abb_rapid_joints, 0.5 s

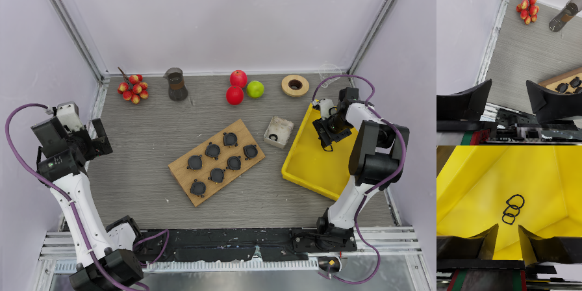R joints -13 106 71 -39 -6 -39, 355 -394 47, 27 4 -96, 43 -90 8, 50. L joints 30 52 60 -49 12 6, 235 406 253, 75 19 -63, 29 -96 5, 84. Camera -173 15 951, 50 1 -87, -1 -100 -2
T_ROB_R: MoveAbsJ [-13.3,106.0,70.6,-39.4,-5.8,-38.5], vmax, fine, tool0;
T_ROB_R: g_MoveTo 50.2;
T_ROB_L: MoveAbsJ [30.3,52.0,60.2,-48.7,11.5,6.3], vmax, fine, tool0;
T_ROB_L: g_MoveTo 84.2;

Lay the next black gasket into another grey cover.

T_ROB_R: MoveAbsJ [-13.9,106.4,69.6,-37.7,-7.4,-40.1], vmax, fine, tool0;
T_ROB_R: g_MoveTo 49.7;
